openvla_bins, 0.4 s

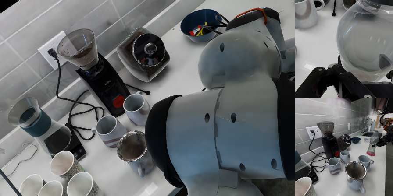R 222 -68 948, -51 14 85, 47 -78 41, 61. Camera 846, -31 -59 -75

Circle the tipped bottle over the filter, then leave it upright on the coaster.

129 130 131 128 128 128 64
